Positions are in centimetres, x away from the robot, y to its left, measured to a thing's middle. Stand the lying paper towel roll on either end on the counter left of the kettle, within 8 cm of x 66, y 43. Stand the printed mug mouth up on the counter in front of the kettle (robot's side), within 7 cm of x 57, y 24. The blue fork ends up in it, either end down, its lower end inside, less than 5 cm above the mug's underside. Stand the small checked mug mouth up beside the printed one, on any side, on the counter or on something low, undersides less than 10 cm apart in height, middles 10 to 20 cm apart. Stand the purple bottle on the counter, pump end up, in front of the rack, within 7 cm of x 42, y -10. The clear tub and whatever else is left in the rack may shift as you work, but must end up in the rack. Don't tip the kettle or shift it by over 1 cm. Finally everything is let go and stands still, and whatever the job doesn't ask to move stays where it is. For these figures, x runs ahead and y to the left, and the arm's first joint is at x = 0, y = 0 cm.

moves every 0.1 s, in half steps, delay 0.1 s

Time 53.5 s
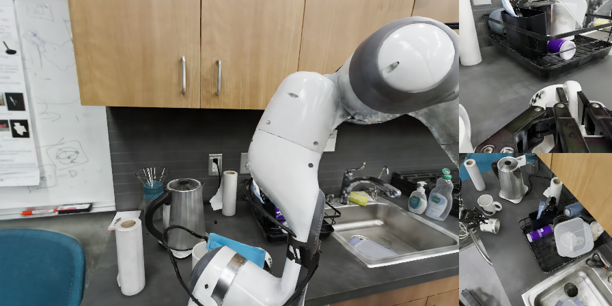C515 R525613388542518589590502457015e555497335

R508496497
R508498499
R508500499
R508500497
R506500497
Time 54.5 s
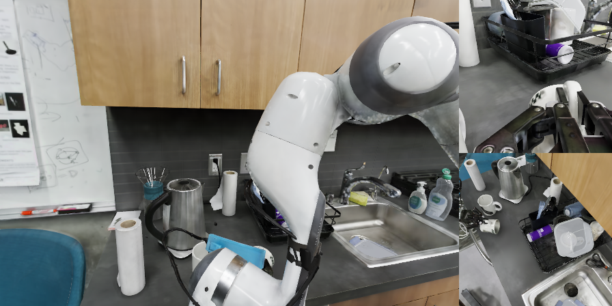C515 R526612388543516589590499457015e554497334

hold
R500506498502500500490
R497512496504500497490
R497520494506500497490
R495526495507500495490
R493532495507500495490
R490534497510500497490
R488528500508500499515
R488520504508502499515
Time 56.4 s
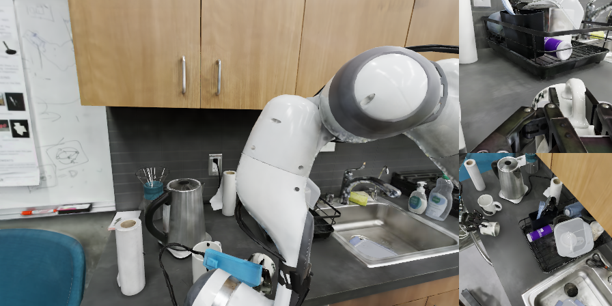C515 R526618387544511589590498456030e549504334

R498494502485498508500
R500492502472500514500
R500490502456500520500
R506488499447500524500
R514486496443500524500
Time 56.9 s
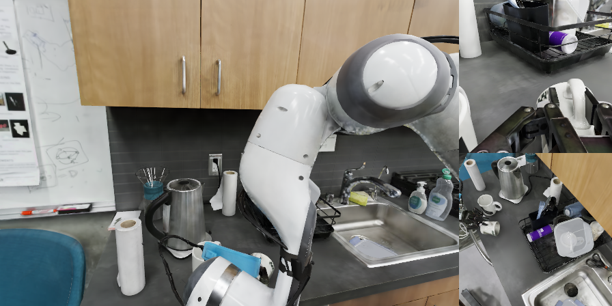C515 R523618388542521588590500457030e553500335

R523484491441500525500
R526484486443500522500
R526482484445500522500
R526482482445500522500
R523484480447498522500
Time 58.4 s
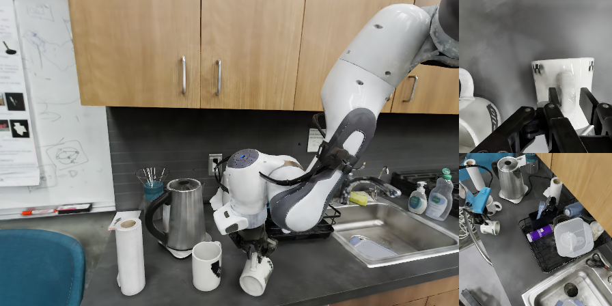C515 R524617387515596524589497455030e590473337

R504488487456496529500
R505490489456496529500
R503492492458496528500
R503496493458496528500
R501502494455496527500
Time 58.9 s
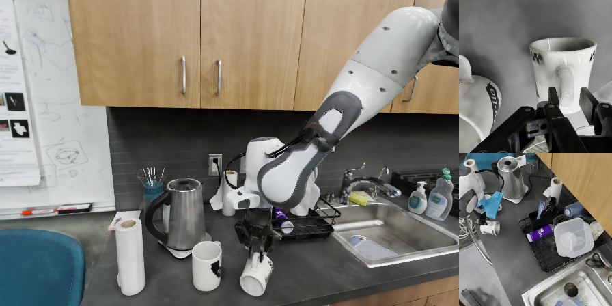C515 R524616386499600494589498455030e595473340

R497506494453496527500
R492506497451498527500
R488506498450498529500
R486502500463498524500
R484500502479498519500
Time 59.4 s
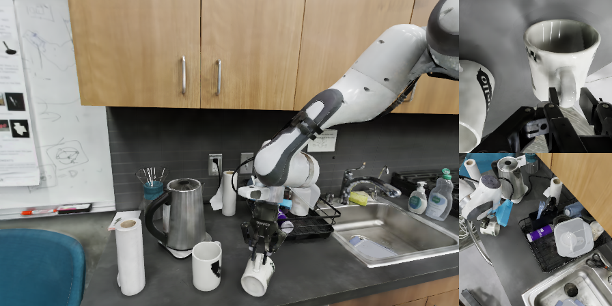C515 R526618385487593467590497456030e600476349

R484496500490498514500
R485490496495498509500
R489486495497498507500
R493486497497498507500
R498488500
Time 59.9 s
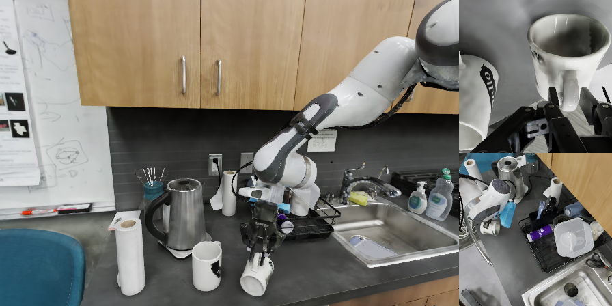C515 R524619384482590460590499456030e602479354

R503492504
R505496503
R504498501
hold
hold
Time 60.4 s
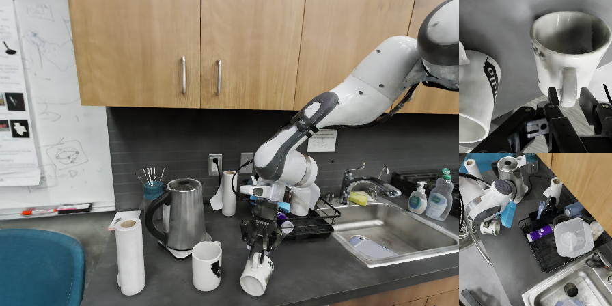C515 R524618385480589459590500457030e603479354

hold
R502502498499498492500
R500504500496494484500
R500504502497494482500
R497508507499496482500
R497514508500498486492
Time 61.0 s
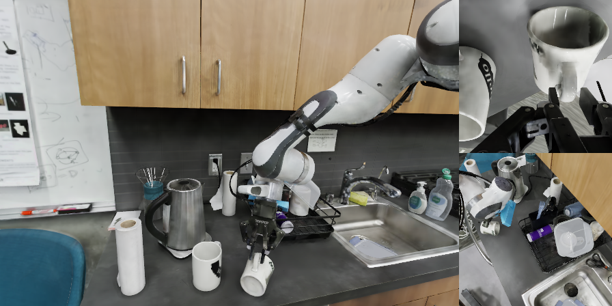C515 R524617384484589457591496459030e602479354

R499516508501500490492
R501518510501500492495
R501518510501500492500
R501518510501500492500
R499516506
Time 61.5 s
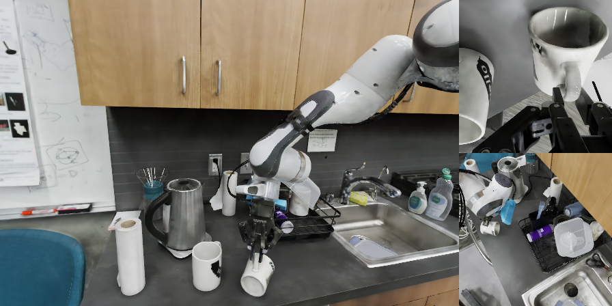C515 R524617384488589456591493460022e601480355

R497510505
R498504502
hold
hold
R502496500502500500478
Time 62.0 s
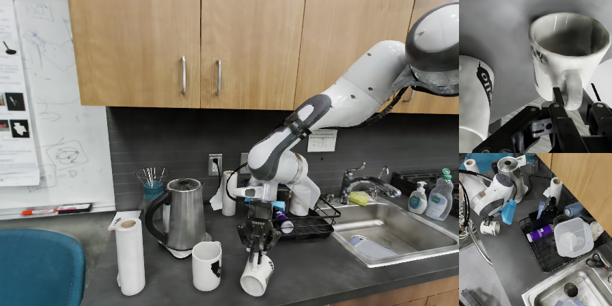C515 R524619385490589456591491460022e600482357

R502498500502500500478
R502498498502500500481
R502498498502500500485
R502498498502500500485
R502498498502500500485
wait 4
R502464500504500499490
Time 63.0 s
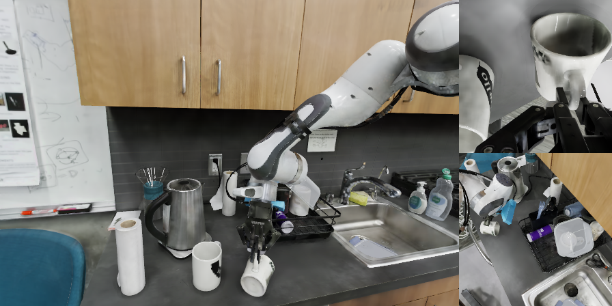C515 R524619385490589456591490460015e600481356

R500430500508500499490
R497424494521500493490
R498428484533500487490
R501446476540500482490
R503466475548500481490
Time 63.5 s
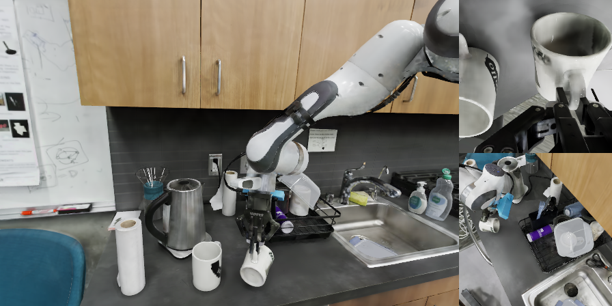C515 R522610385494594466591491459015e599476348

R503484479550500481490
R502494484552500480490
R502502488550500483490
R499508490550500483490
R497514492548500485490
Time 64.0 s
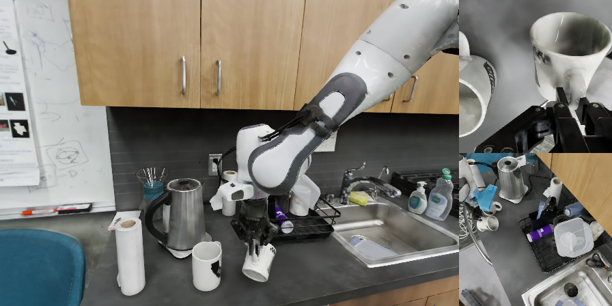C515 R522608380508600497590492458015e595470333

R495516495548500485490
R493520495548500485490
R491520495546500485490
R491524495546502483490
R492528497546502481490
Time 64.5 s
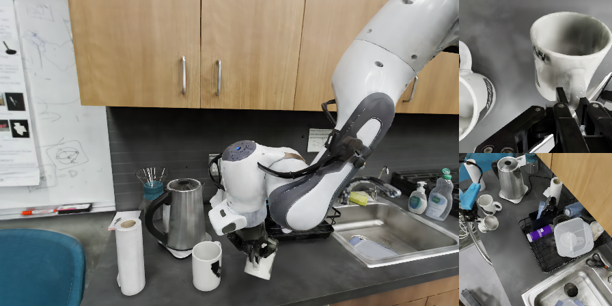C515 R522611377519593530590495457015e591470330

R488532502546502481490
R484534504546502481490
R481536507546502481490
R481538507546502479490
R480540505546502479490
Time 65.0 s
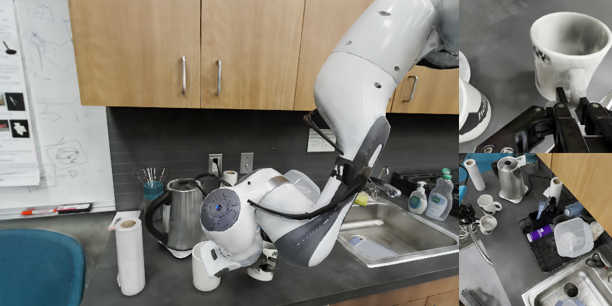C515 R523614376529576558590499457015e582475332

R480542503546502479490
R482544505536502483490
R484546504524502486490
R489542508517502490490
R492536511513502490490
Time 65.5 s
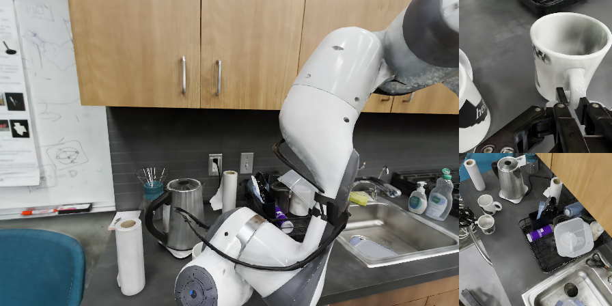C515 R521619375534558574590501457015e569484335

R494532511511502490490
R495530507511502492490
R495526505511502492490
R496522503507502493490
R497516505505502493490
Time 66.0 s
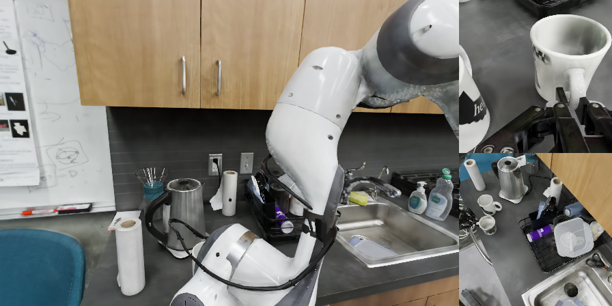C515 R521623375536552577590502457015e563489337

R499512504503502493490
R499510506503502493490
R501510506503502495490
R501510504
R500510502
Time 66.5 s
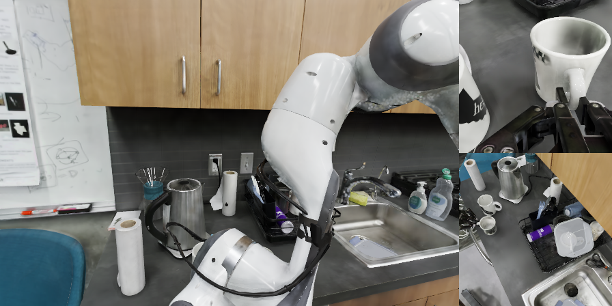C515 R521624376537550578590501457015e561491337

R500506500
hold
hold
R500496500
R500496500
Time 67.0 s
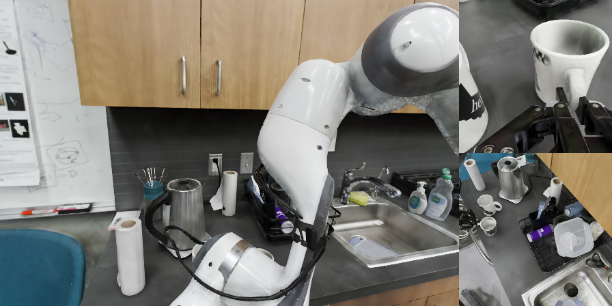C515 R521626376538550578590500456015e560493338

R500496500
R502496500
R502496500
R502496500
R502496500
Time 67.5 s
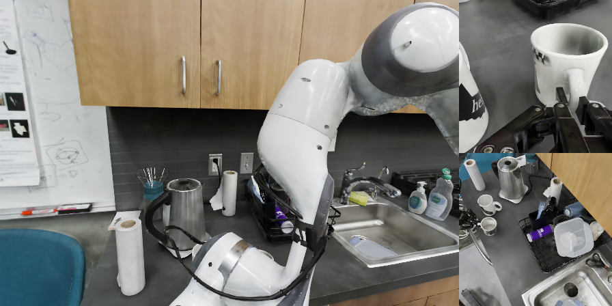C515 R520626376538550578590500456015e560493338

R502496500
R502496500
R502496500
R502496500
hold
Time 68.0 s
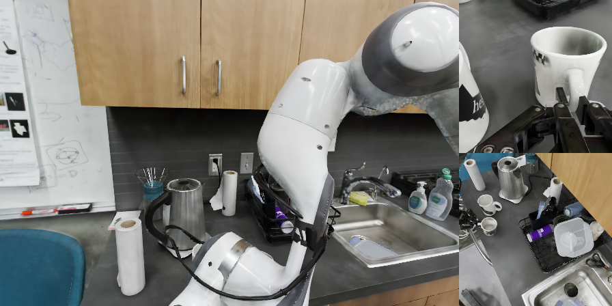C515 R520625376538550578590501456015e560493338

hold
hold
hold
hold
hold
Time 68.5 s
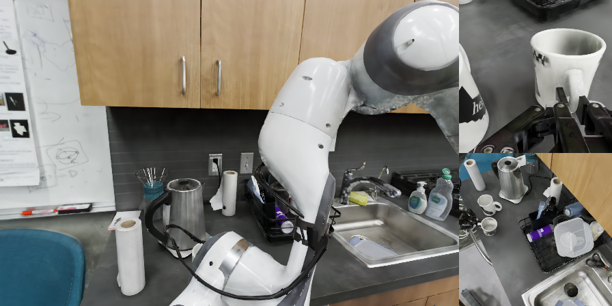C515 R521625376538549578590501456015e560492338

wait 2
R497510496506500497490
R497516492511500494490
R495524491519500491490
R493534491523500491490
R489542492525502490490
R485546496525502490490
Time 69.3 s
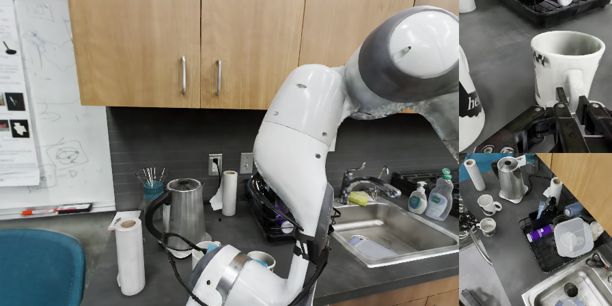C515 R521625374538542582590501457015e557495336

R486538500517502492527
R488534504509504495527
R491528505504504497526
R493524507502504500517
R495524505500504500508
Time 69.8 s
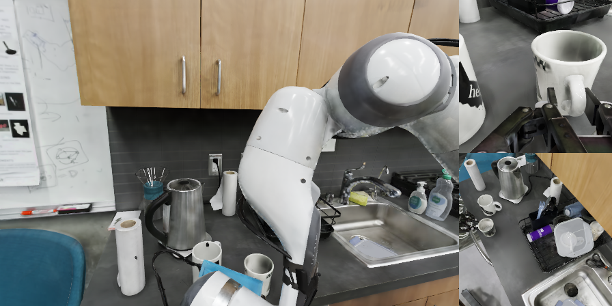C515 R520627373540533586591502458037e551502334

R496526503
R498526500
R500520500
R500512500
R498504500
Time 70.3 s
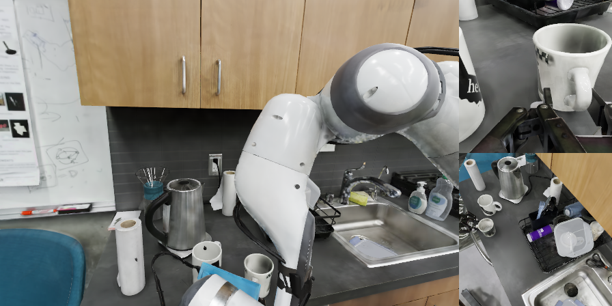C515 R520631374541533585590502456041e549505335

hold
R498494500
R488480475
R479468451501502504500
R470456430499502506500
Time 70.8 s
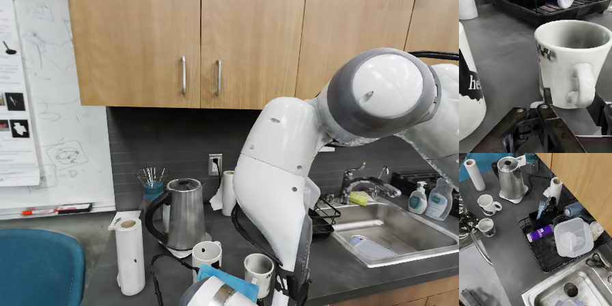C515 R519631373541533585590502456041e549505335

R479434440497512521500
R493416463497520533500
R507404495494526541500
R518402516493528548500
R531416532489530550500
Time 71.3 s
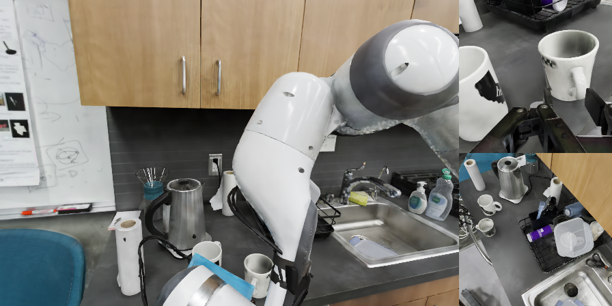C515 R513620366541538583585516450041e552498331

R538428541489530552500
R544444552489528552500
R545456558489528552500
R545462562489528552500
R545466562489528552500
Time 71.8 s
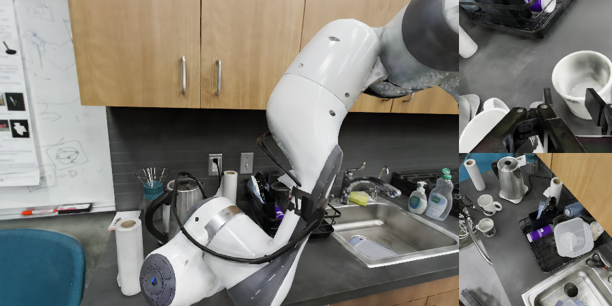C515 R515609378540554574566539436041e567484333

R544466564489528552500
R541466563491528552500
R541464563491528552500
R539464561491526552500
R537466561492526554500
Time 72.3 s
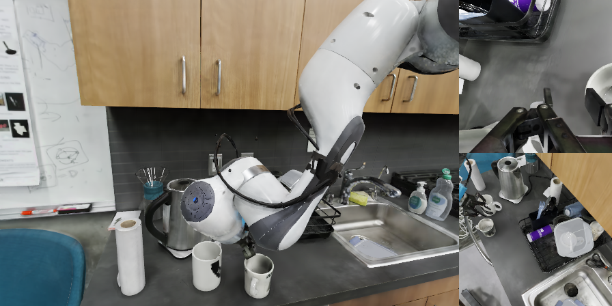C515 R519604394533568566539553425041e581475333

R537466561492528554500
R535466560492528554500
R533468560493528551500
R531468560493528551500
R529470561491528552500
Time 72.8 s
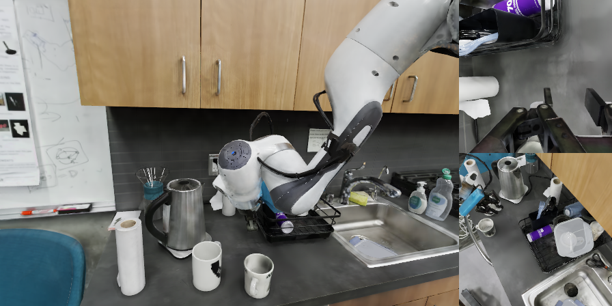C515 R523598410519578559508559420041e591471331

R527470561492526554500
R525470563492526554500
R525472563494526553500
R523472563494528553500
R519472564494528553500
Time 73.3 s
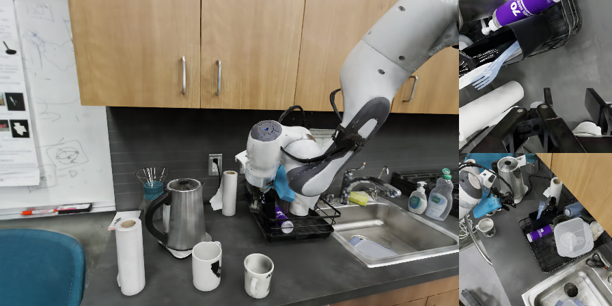C515 R528594426503584555476554419041e596470333

R516472568494528553500
R512472573494526553500
R509474577494526553500
R502484556496518539500
R499488553495516537500
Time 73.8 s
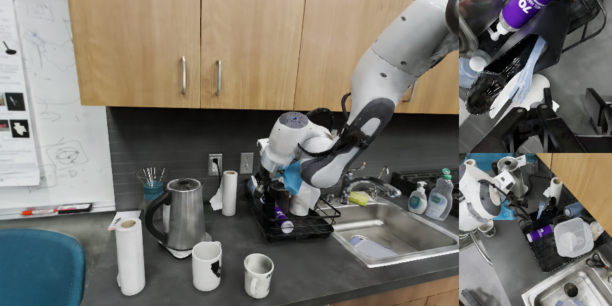C515 R533589439487583553448540425041e600471337

R495490549495516537500
R495486549495516537500
R497488539498512527500
R499488535499510524500
R496488531499508522500
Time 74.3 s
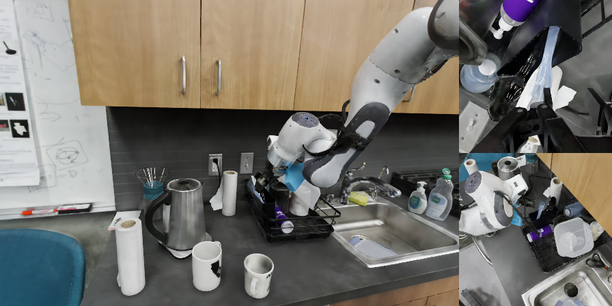C515 R534588448477582553435528430041e601473342

R496486529499508522500
R496488529499506520500
R496488527499506518500
R495488525500504516500
R495486523500504516500
